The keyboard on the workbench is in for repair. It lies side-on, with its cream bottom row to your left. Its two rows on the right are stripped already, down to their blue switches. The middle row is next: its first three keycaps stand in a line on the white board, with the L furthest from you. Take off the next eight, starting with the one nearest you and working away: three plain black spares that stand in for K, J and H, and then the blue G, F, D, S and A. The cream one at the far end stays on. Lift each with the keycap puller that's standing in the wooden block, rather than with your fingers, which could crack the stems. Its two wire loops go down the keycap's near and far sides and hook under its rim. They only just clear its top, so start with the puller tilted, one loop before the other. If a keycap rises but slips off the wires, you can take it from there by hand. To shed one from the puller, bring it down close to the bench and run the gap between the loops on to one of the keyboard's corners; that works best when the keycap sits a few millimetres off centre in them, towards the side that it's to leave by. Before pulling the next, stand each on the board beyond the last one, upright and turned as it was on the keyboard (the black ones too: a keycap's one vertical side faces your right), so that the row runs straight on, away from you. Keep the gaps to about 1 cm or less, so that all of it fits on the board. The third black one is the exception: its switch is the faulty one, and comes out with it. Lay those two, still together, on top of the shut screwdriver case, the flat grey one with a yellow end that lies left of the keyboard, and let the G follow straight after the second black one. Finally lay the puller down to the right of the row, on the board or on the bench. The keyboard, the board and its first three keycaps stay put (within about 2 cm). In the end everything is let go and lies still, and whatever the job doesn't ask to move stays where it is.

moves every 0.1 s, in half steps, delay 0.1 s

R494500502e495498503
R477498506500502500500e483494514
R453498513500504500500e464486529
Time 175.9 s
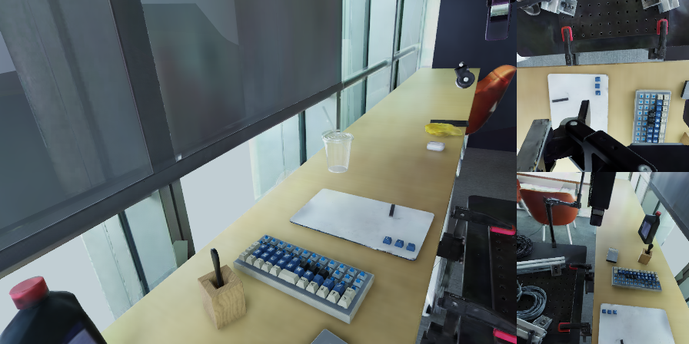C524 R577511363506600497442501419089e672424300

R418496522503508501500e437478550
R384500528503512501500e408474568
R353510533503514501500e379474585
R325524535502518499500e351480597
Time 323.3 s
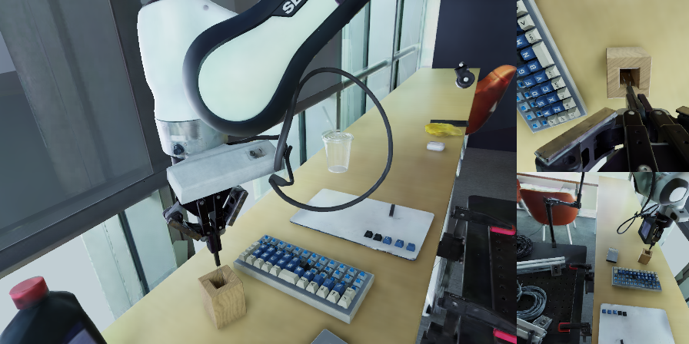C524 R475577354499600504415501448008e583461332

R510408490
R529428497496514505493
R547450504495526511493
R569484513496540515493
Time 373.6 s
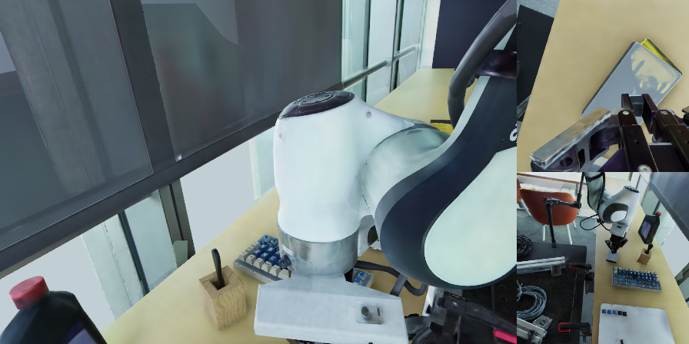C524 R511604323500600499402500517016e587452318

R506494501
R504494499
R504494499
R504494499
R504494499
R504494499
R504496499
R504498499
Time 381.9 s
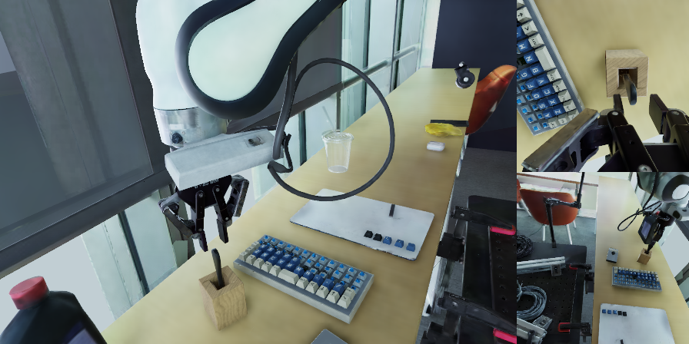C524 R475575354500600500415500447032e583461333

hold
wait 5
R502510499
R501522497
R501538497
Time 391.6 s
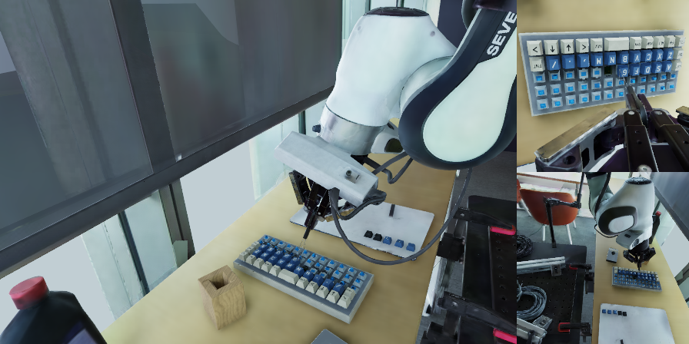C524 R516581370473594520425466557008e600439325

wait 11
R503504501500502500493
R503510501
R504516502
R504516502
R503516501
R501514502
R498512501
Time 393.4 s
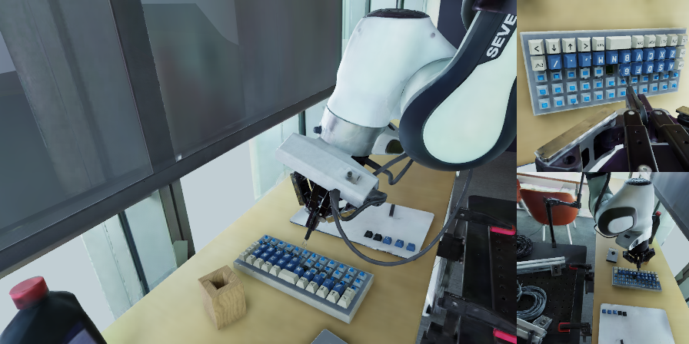C524 R517582370473594520425467558008e600439325

R498510501
R498510501
R498510501
R498508501
R498504501
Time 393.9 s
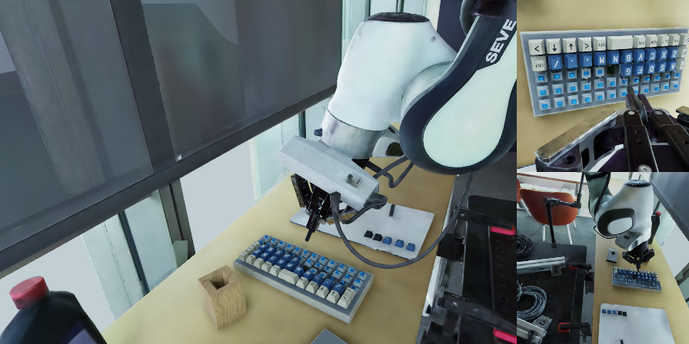C524 R517583370473594520425466558008e599440325

hold
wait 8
R496498501
R492498503
R493500505
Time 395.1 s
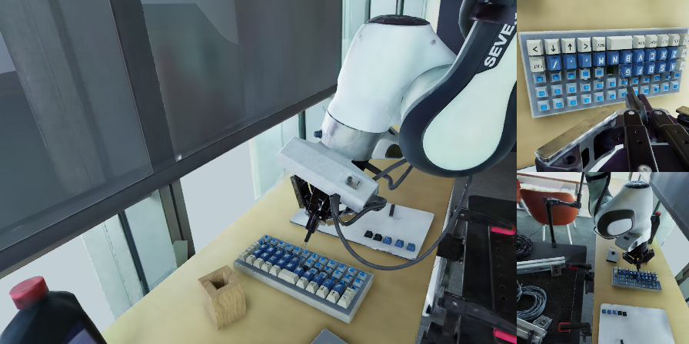C524 R516583371473594521426466558008e599440325

R495502506
R496504505
R498506504
R499510503
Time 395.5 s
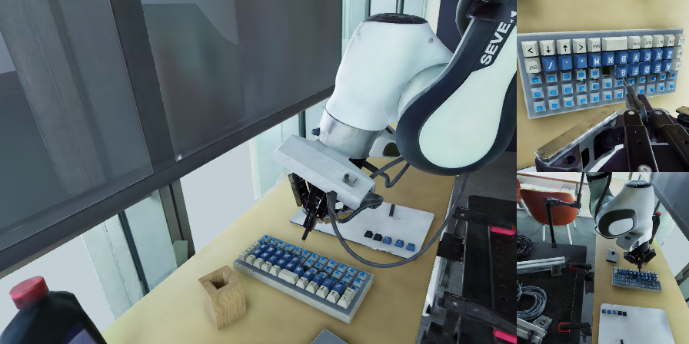C524 R515583371472594521426465558008e599440325

R500514500
R501518502
R499520503
R495518506497500492493
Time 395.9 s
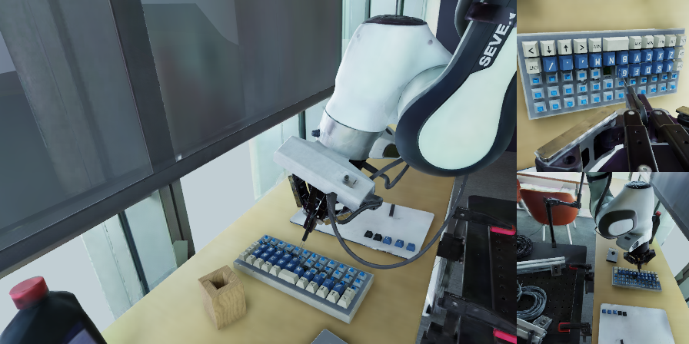C524 R516584371473594520426466558008e598441326

R491514508494500487493
R486510512486498480493
R484506516483498475493
R481502518481496472493
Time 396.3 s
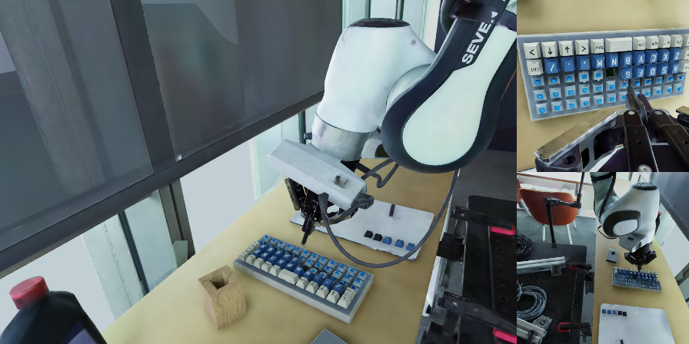C524 R514585372479596516425474560008e598442328

R482504520482496474493
R483506514484496477493
R485512510485496479493
R487514509484494477493
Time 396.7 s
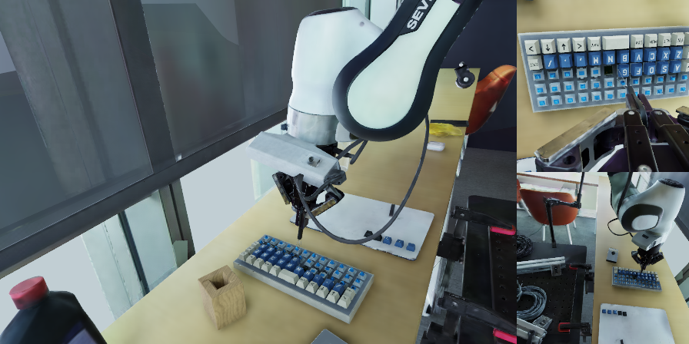C524 R512583374488599509423486562008e597443332

R488514508488494482493
R488514508489494483493
R492514506490496485493
R495512503492496488493
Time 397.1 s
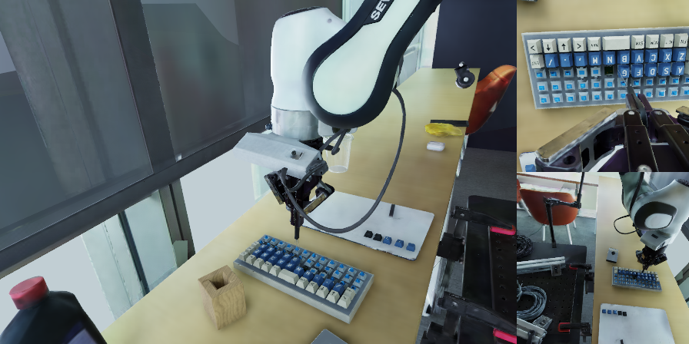C524 R510584375496600503422495563008e595445334

R497512502494496492493
R501510502495494493493
R504510499497494495493
R504508499497496495493
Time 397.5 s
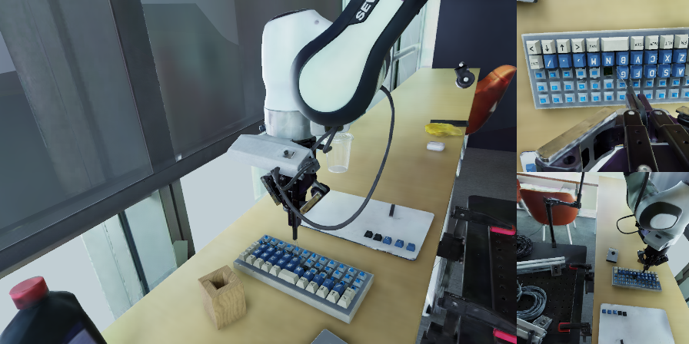C524 R509584376498600501422498563008e594447335

R504508499497496495493
R503506501
R503504501
hold
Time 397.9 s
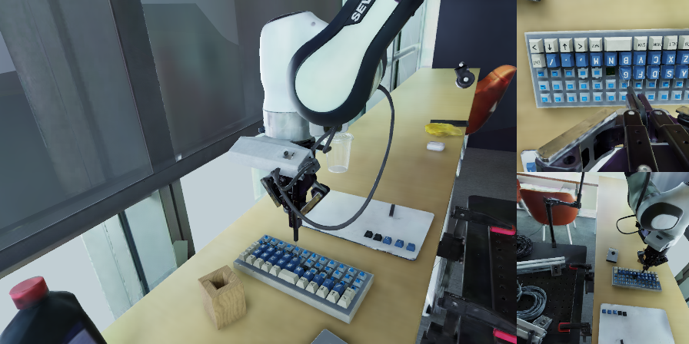C524 R510585376500600500421500562008e594448335

hold
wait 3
R500494500
R498490501
R498490501
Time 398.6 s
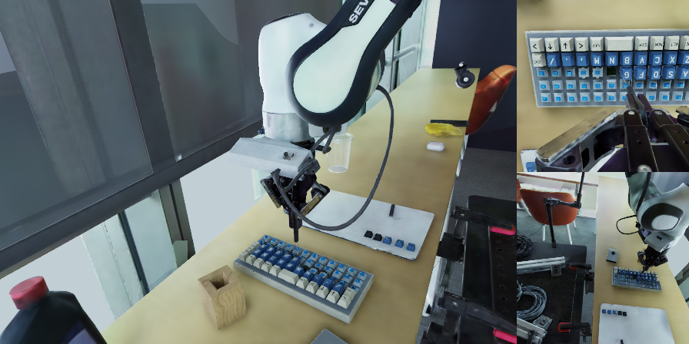C524 R510585376500600499421501561008e593448335

R500492500
R501494502
R503494501
R503494501
R503494501
R503494501
R503494501
R503494501
R503494501
R502496499
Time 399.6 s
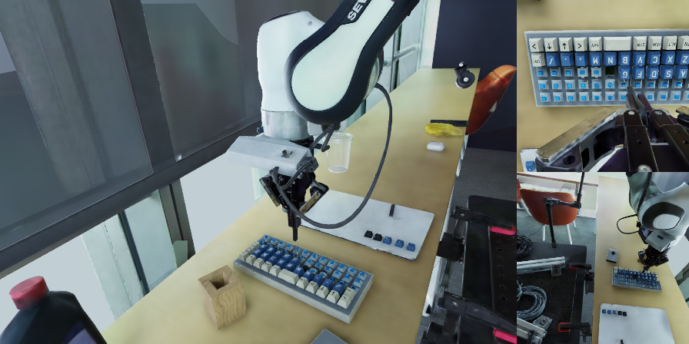C524 R509585376500600499421500561008e593448335

R502498499
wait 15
R500496500
R499492498
R499486498
R499482498
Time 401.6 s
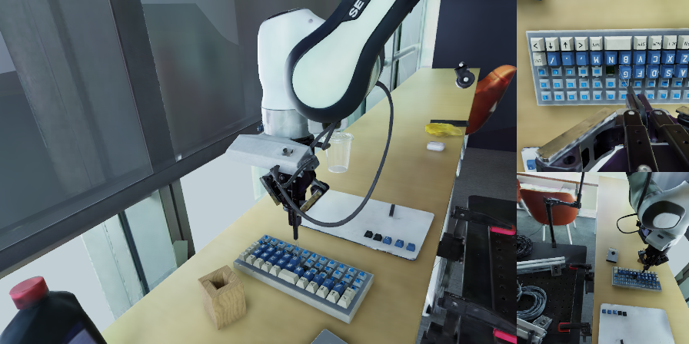C524 R509583376500600500421500561008e594447335

R501478497
R503476498
R503474498
R504470499
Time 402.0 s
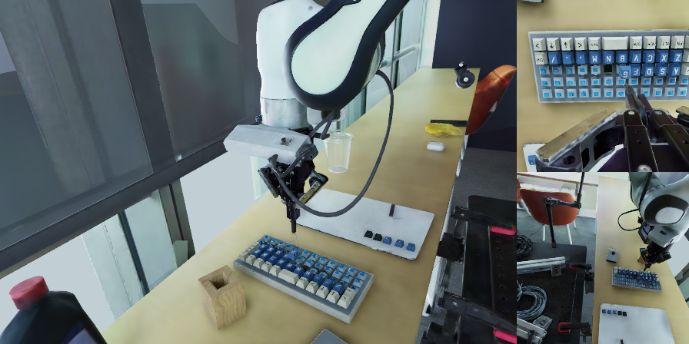C524 R509579376499600500421500561008e596445334

R504478499
R506490498
R506500498
R503508498
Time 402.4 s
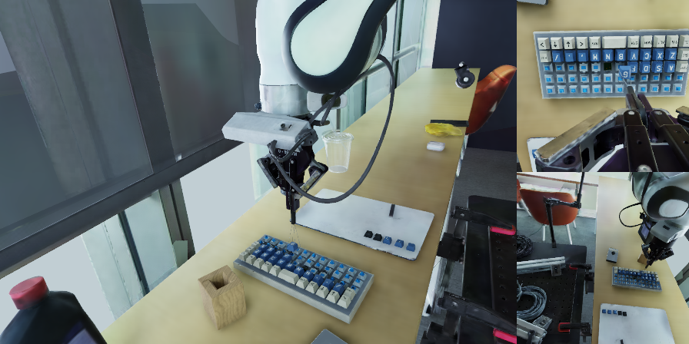C524 R509575376499600499421500561008e597443334

R503510498
R502510499
R501508502
R499508503
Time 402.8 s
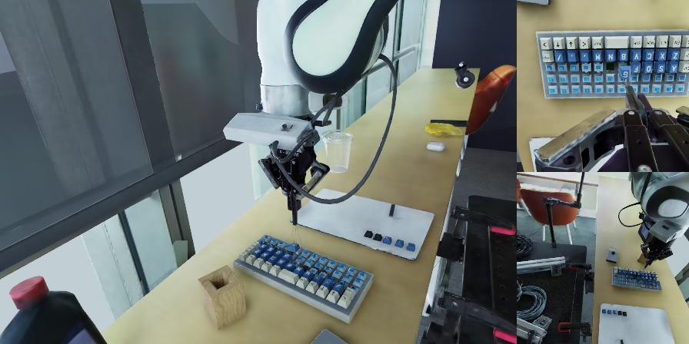C524 R510575375500600499421500561008e598443333

R498506504
R498506504
R498506504
R497506502
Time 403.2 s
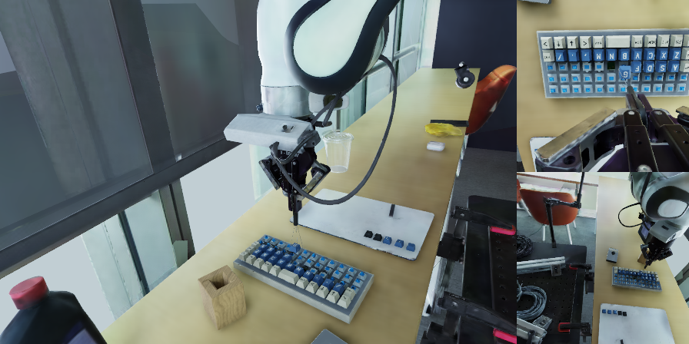C524 R510576375500600499421500561008e598443333

R495504503
R495502503
R494500502
R492498503
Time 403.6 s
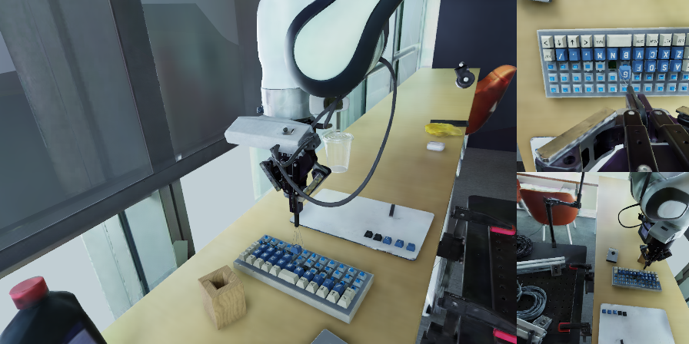C524 R510576375501600499421501561008e597443333

R492498503
R494500502
hold
hold
hold
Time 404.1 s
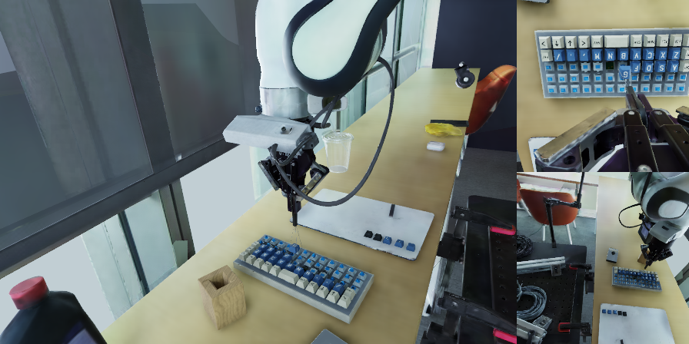C524 R510576376500600500421500561008e597444334

hold
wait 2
R507498485500490500493
R514498471500482500493
R527498443500466500493
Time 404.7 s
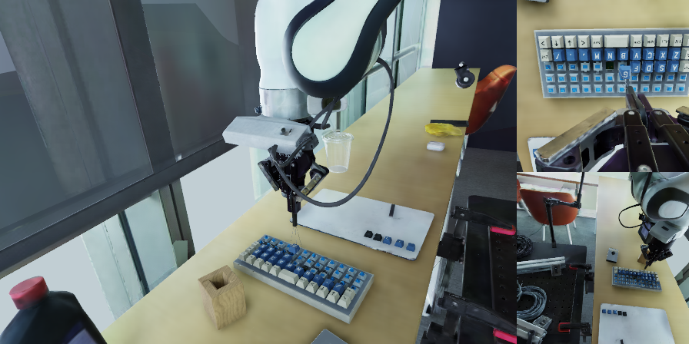C524 R509576375501600500420500560008e597444333

R540498420498454501493
R551494407499446503493
R559488402498444504493
R563482401499444506493
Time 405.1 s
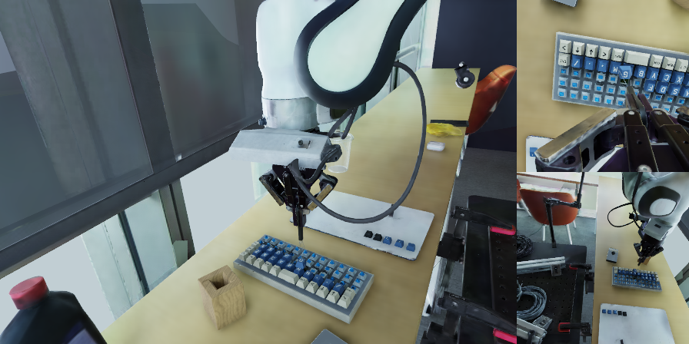C524 R512578366502600500410502544008e598442331

R565480404499442506493
R565480404501442504493
R567482406501442504493
R565488407501442504493
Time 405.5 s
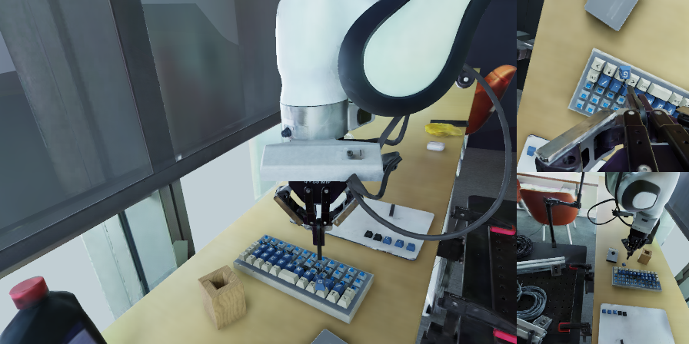C524 R519578350502600500401502515008e603437327

R562492414501446504493
R551492436501458504493
R541508460499470506493
R530520480499480506493
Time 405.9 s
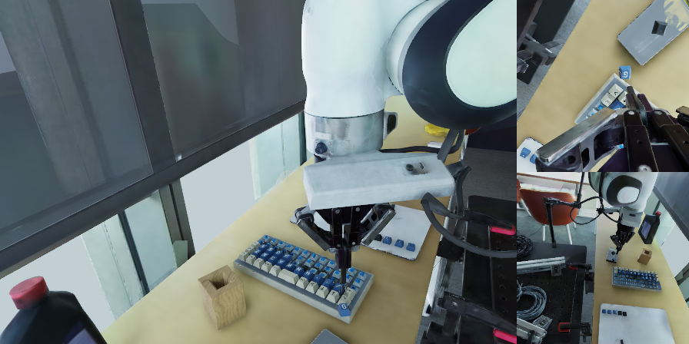C524 R524579339502600500400502494008e607434324

R525528490499486503493
R520528494499488503493
R512528497499490503493
R508526497501492504493
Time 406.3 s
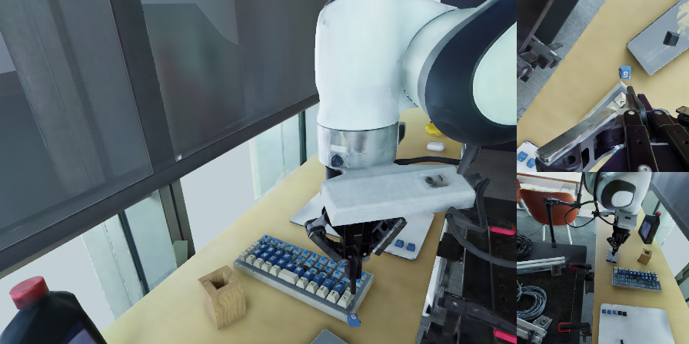C524 R526582338502600500401502490008e606434324

R506526498501494504493
R506524498499494503493
R506522498
R506522498
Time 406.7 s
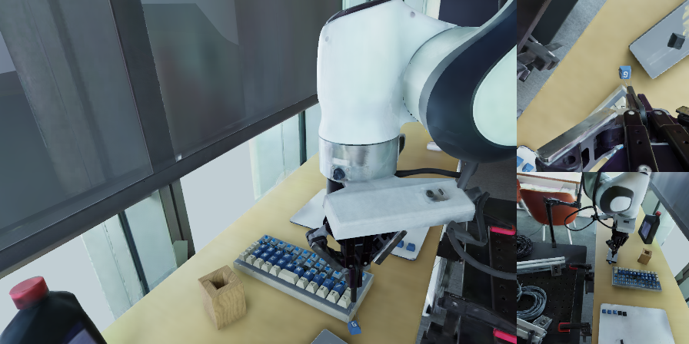C524 R527585338502600500401502489008e604436325

R503516501501496504493
R503510501501496504493
R503506501501496504493
hold
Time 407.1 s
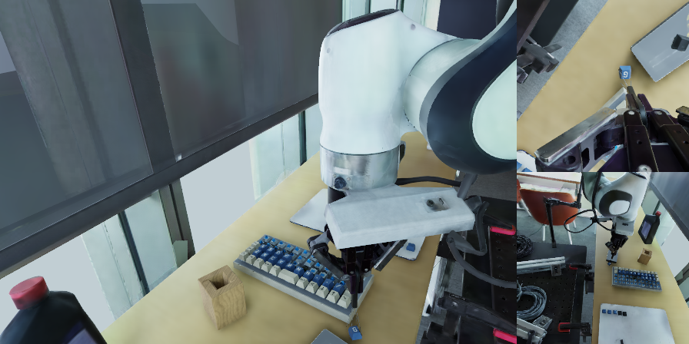C524 R527588338502600500401502489008e603437325

hold
hold
R506500501
R507500500
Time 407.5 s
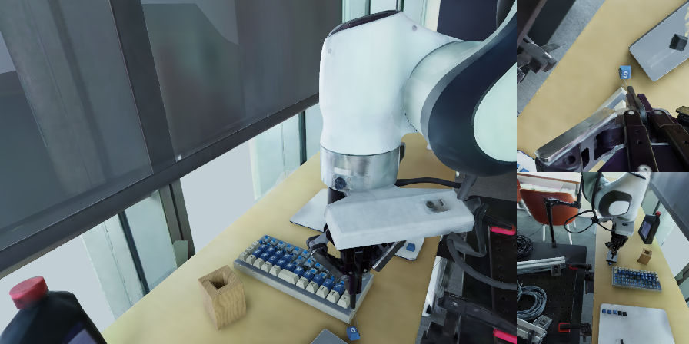C524 R526588338500600500401500488008e602437325

R506498501
R504498502
R503496501
R501496502
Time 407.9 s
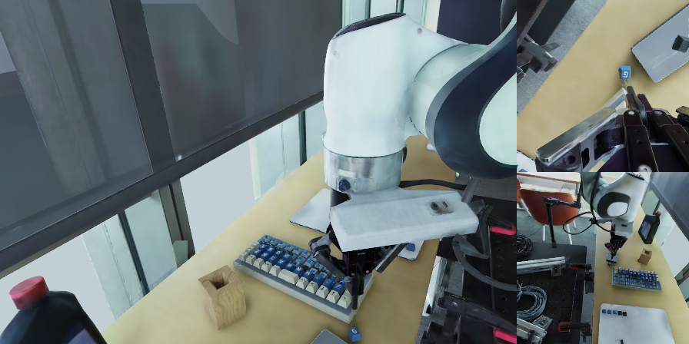C524 R527589338500600500401500487008e603437325

R500494500
R502494499
R502494499
R502496499
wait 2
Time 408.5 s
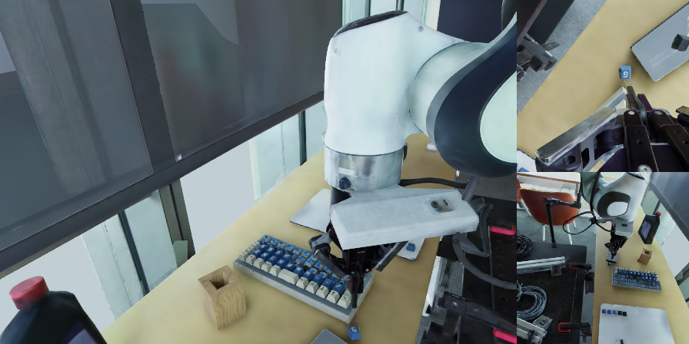C524 R527588338500600500401500487008e603437325

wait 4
R501502504
R500504510
R501506512
R500506514
R499508516
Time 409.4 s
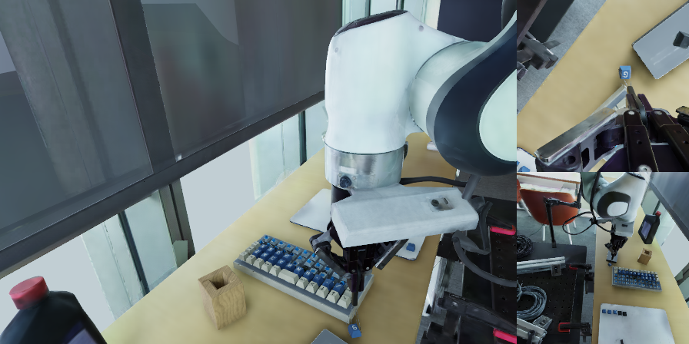C524 R527588339500600501401500487008e603437325

R498508511
R497508507
R496508505
R496508505
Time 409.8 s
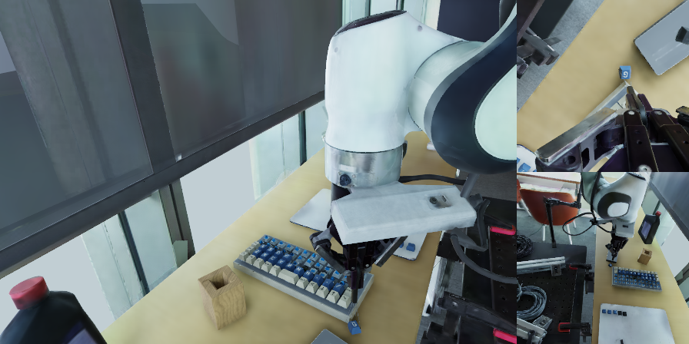C524 R528588340500600501401500487008e603437325

R496508505
R497508502
R494506499
R493504497
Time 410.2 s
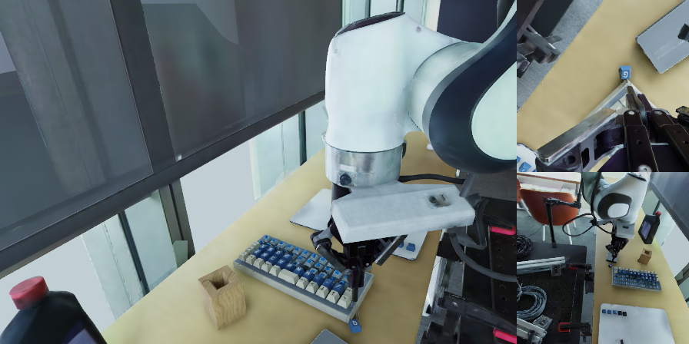C524 R528588341500600501401500487008e603437326

R492502496
R491502497
R493500497
R496500501
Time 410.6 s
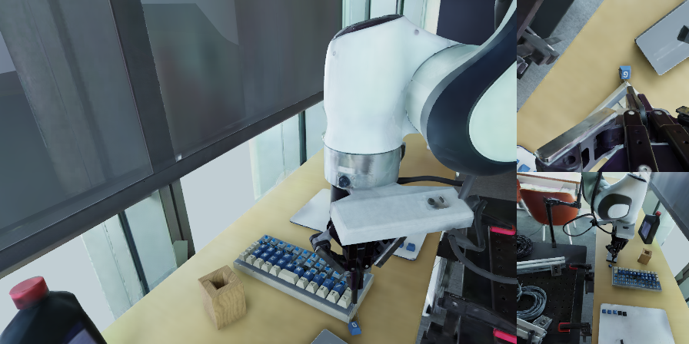C524 R527589341500600500401500487008e602437326

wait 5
R498502504
R497502509
R495502511
R497502514
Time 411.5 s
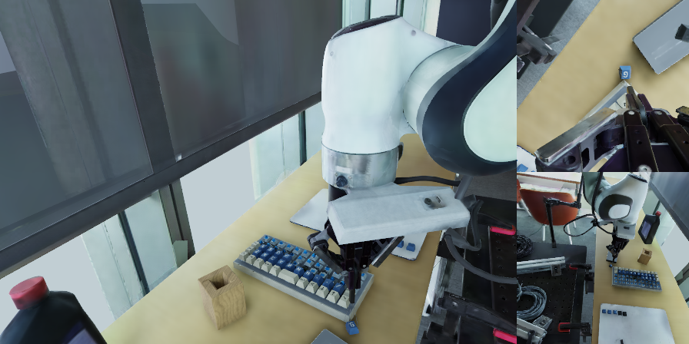C524 R527589341500600500401500487008e602437326

R499502516
R499502513
R498500508
R499500506
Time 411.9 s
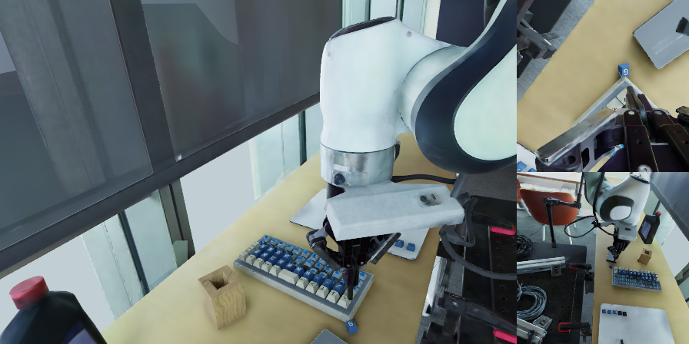C524 R527589343500600500401500487008e602438327

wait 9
R501484502
R501468502
R500444500
R500422500499498498493
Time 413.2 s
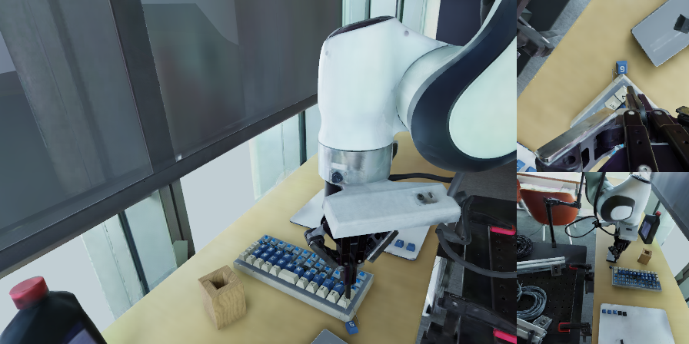C524 R526589344500600500401500487008e602438327

R476416504499490498493
R451418507500482500493
R443434505499480498493
R433450505499476498493
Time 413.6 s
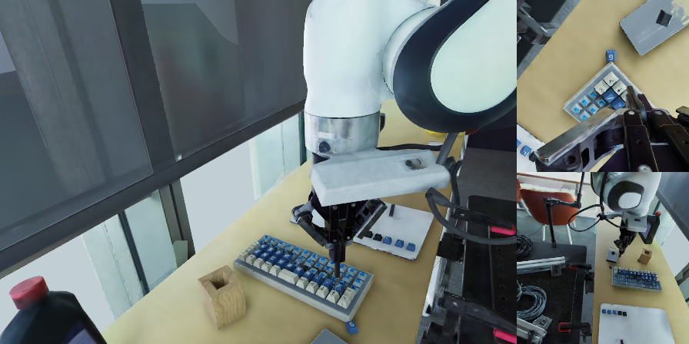C524 R521578346499600500402499482008e606435327

R426464505498474497493
R418472508498472497493
R437488504499478496493
R433490505499478496493
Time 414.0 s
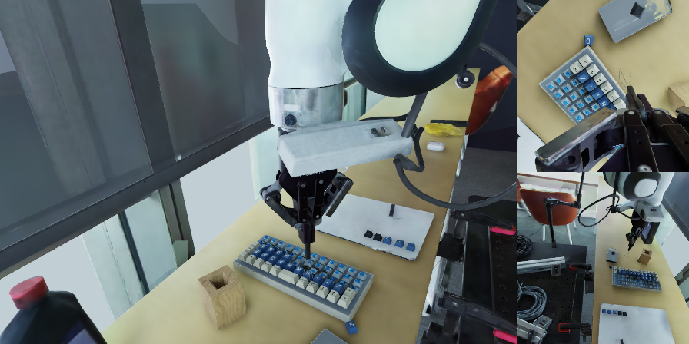C524 R508570348498600500405498468008e603437328

R427490506499476496493
R416484509499472496493
R434488506501480497493
R429490510502480496493
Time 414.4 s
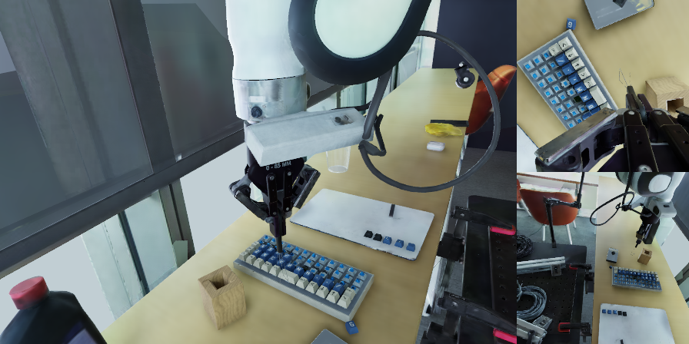C524 R498568349498600499409498458008e599441329

R425492510502480496493
R417492510502478496493
R419498512502484496493
R427506511502490496493
